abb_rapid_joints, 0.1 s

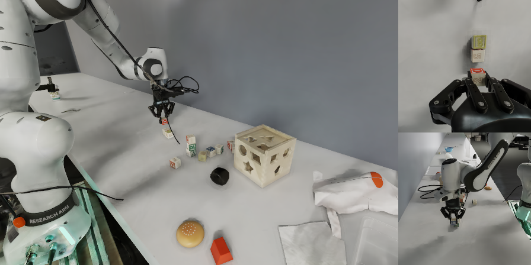R joints 43 15 -13 -120 5 134 -62, 494 289 63, -3 1 -100, -100 2 3, 30. Camera 109 -574 460, 51 73 -46, 81 -59 -4
MoveAbsJ [42.8,14.6,-13.1,-120.4,4.9,134.2,-61.6], vmax, fine, tool0;
g_MoveTo 30.2;

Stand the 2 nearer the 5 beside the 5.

MoveAbsJ [43.5,15.5,-12.8,-123.1,3.2,138.6,-60.9], vmax, fine, tool0;
g_MoveTo 0.0;
